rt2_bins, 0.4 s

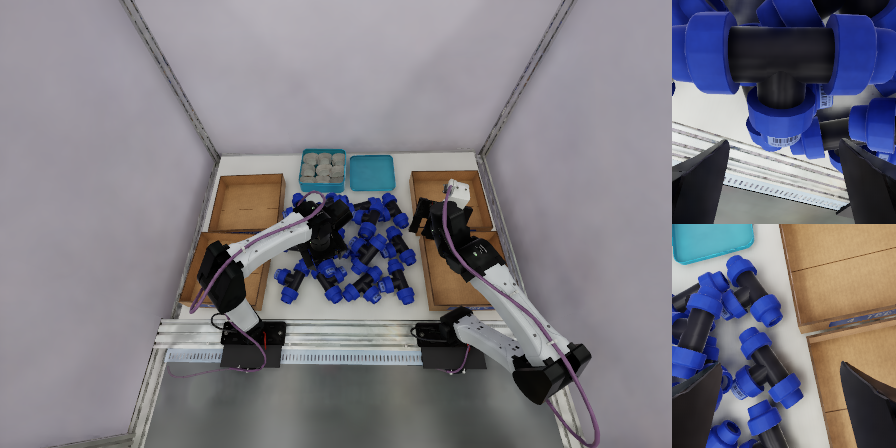R 271 -232 242, 86 -7 -51, -16 -98 -15, 86. L 197 73 127, 14 6 -99, 45 -89 1, 77. Camera -159 -4 981, 49 5 -87, 1 -100 -5

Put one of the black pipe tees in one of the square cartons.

0 136 143 118 111 146 149 31 125 131 100 131 131 128 29
